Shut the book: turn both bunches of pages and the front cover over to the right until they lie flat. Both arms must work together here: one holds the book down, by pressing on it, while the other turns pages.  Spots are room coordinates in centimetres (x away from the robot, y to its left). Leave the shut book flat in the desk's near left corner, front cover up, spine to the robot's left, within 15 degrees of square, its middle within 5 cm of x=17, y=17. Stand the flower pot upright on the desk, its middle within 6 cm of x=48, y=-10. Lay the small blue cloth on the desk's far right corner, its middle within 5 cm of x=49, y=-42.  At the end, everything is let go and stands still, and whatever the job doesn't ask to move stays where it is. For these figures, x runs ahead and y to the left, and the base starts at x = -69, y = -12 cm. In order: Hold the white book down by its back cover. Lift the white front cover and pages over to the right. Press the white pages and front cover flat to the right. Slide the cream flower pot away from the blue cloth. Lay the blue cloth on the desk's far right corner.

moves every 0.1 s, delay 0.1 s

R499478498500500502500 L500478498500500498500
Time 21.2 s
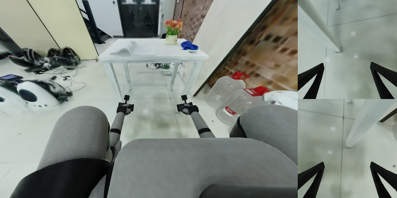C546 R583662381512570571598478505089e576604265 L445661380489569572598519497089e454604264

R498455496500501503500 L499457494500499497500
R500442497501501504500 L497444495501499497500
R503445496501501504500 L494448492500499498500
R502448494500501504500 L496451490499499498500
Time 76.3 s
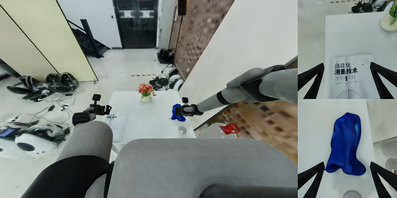C546 R568648358505584554600500491089e584535298 L413628352507564577600500491088e443602236

R504508498e582595435 L501507501e505493500
R502505494e582590435 L501502499e505489500
R497495498e581583435 L500493500
R497492506e580584435 L501496500
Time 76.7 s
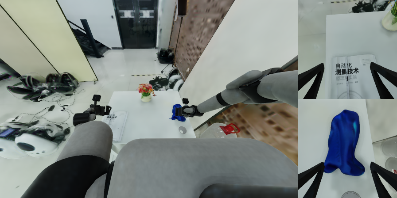C546 R570652356505585553600500490089e584538298 L414630352508563577600500490088e443605236

R501500505e581591435 L499503500e502498500
R503508498e582595435 L501506500e504492499
R501505494e581590435 L501501500e504489500
R497495498e581583435 L499494499
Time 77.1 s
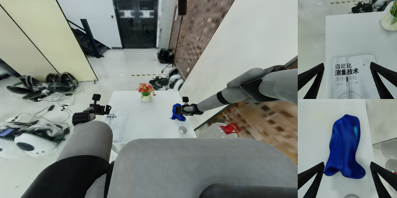C546 R571654356506585553599499490089e584537298 L414631352508563577600500490088e443606236

R497492505e580584435 L499496500
R501500504e581591435 L499502501e503498501
R503508498e582595435 L501507501e504493500
R502505494e582590435 L501502499e504489500
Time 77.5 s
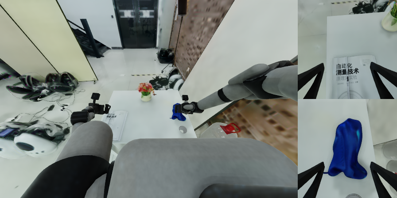C546 R571652358506584554599499490089e584534298 L413630353507563577600500490088e443604236

R497495499e581583435 L500493499
R497492506e580584435 L500495500
R501500504e581591435 L499503501e503498501
R503508498e582595435 L501508501e505493500
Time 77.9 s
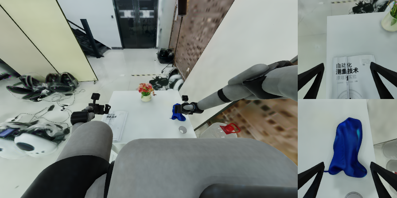C546 R569648359505583555600500490089e584532298 L413628352507563577600501491088e443602236

R501505494e582590435 Le504489500
R497495499e581583434 L499492499
R497492505e580584435 L500495500
R501501504e581591435 L498503500e503498501
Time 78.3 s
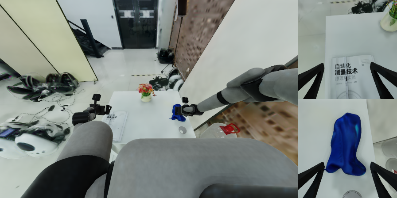C546 R568648358505584554600500491089e584535298 L413627352507563577600501491088e443602236

R503508498e582595435 L501509500e505493499
R502505494e582590435 Le505489500
R498495498e581582434 L500493499
R498492505e581584435 L500495500
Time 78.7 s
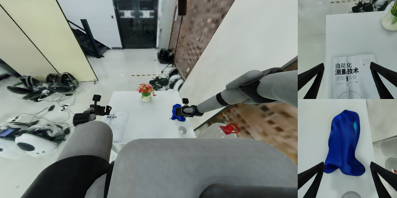C546 R569652356505585553600500490089e584538298 L414631352508564577600500491088e443604236

R501500504e581590435 L499502501e502498500
R505508498e582595435 L501507501e504493500
R501505494e582590435 Le504489500
R497495498e581583435 L499493499
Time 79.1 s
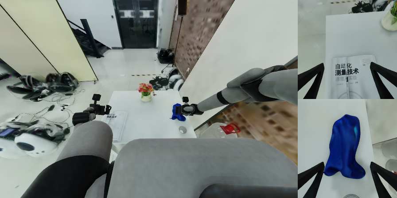C546 R571654355506585552599499490089e584537298 L414632352508563577600500490088e443606236

R496492506e580584435 L500496500
R500500505e581591435 L499503500e503498500
R503508498e582595435 L501508500e505493499
R502505494e582590435 Le505489500
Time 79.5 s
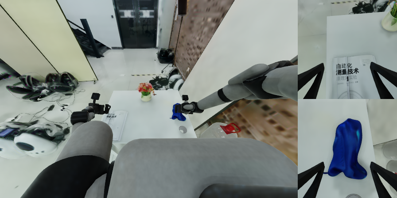C546 R570652358506584554599499490089e584534298 L413630353507563577600501490088e443605236

R497495498e581583435 L500494499
R498492505e580583435 L500496500
R501500505e581591435 L499502501e502498500
R503508498e582595435 L501506501e504492500
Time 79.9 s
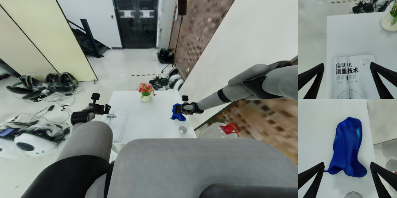C546 R569648359505583555600501490089e584532298 L413628352507563577600501491088e443602236

R502505494e581590435 Le504489500
R497495498e581583435 L499493499
R497492505e580584435 L500497500
R501500504e581591435 L499503500e502498500
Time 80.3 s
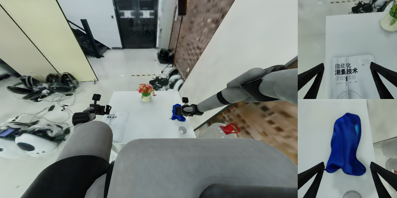C546 R569648358505584554600500491089e584535298 L413628352507563577600500491088e443602236

R503508498e582595435 L501507500e504493500
R502505494e581590435 Le504489500
R497495498e581583435 L500494499
R497492506e580584435 L499496500
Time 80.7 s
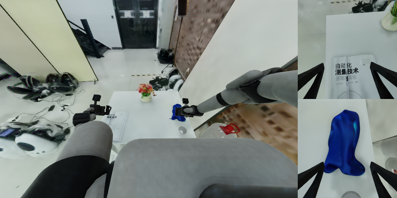C546 R570652356505585553600500490089e584538298 L414630352508564577600499490088e443604236

R501500505e581591435 L498502501e503498501
R503508498e582595435 L501507501e505493500
R501506494e582590435 Le505489500
R497495499e581583435 L500493500
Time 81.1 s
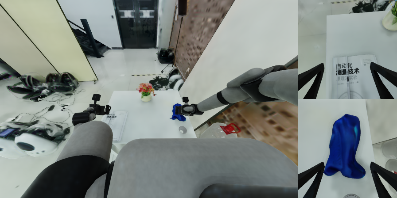C546 R571654355506585552599499490089e584537298 L413632352507563577600500491088e443606236

R497492506e580583435 L500496500
R501500504e581590435 L499503500e502498500
R504508498e582595435 L501507501e504493499
R501505494e582590435 Le504489500
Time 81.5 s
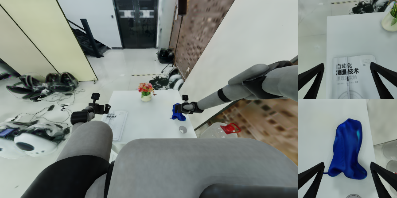C546 R571652358506584554599499490089e584534298 L414630353508563577599500490088e443605236

R497494498e581582434 L499493499
R497492505e581583435 L499496500
R501500505e581591435 L499503500e503498500
R504509498e582595435 L501508500e505493499
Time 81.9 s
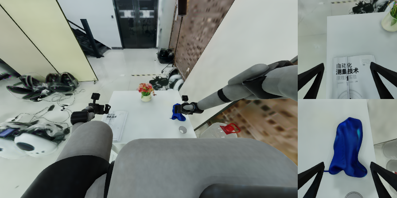C546 R569648359505583555600500490089e584532298 L413628352507563577600501491088e443602236

R502505494e582590435 Le504489500
R498495498e581582434 L500494499
R497492505e580583435 L500496500
R501500504e581590435 L499502500e503498500
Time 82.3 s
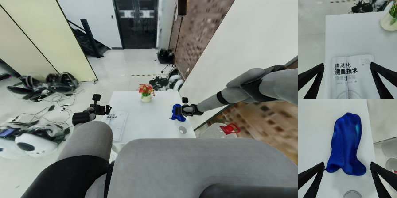C546 R568648358505584554600500491089e584535298 L413628352507564577600500491088e443602236

R504508498e582595435 L501507500e505493500
R501505494
R498495498 L500494499e497499501
R497492505 L500496500e495504501
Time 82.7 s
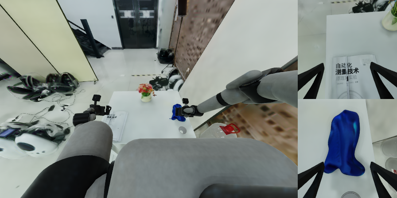C546 R570652356505585553600500490089e584537298 L414631352508564577600499490088e443604236

R500500504 L498502501
R501506498 L499504500
R501504498 L499502500
hold
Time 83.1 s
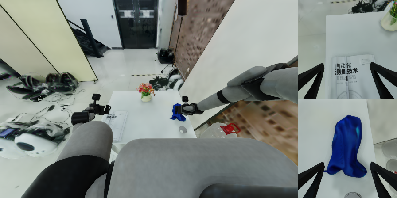C546 R569650357505584554600500490089e583535298 L414629352508563577600500490088e443604236

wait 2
R499506514500502500500
R496511528500504500500
R492511526499503500500
R489523512
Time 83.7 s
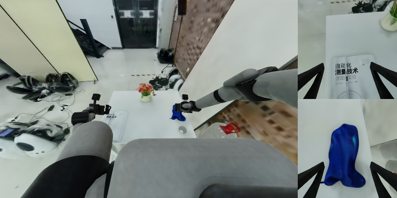C546 R570651367509583555599499486089e580540300 L414629352508563577600500490088e443604236

R493533507498501501500
R495535501
R492530496e501531497
R492524497e504526496
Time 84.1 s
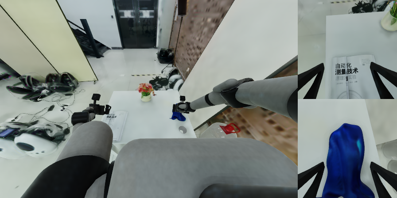C546 R567662370508583555599500485089e577549301 L414629352507563577600500490088e443604236

R501522495
R507518493
R500511496
R495507499
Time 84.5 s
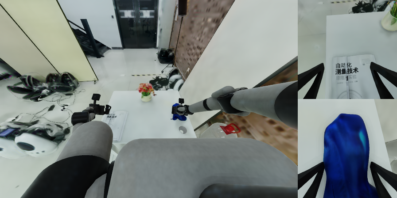C546 R569668369510584554599499484089e577556300 L414629352507563577600500490088e443604236

R495507499
R495506498499499501494
R496505497499499501494e504505498
R496505497499499501488e504505498
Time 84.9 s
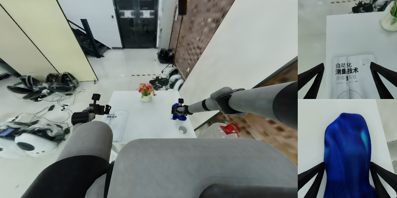C546 R568668370508583555599500485083e576557300 L414629352507563577600500490088e443604236

R499505495498499500488
R501504494498500499488
R502504495499500499488
R500503497499500500488
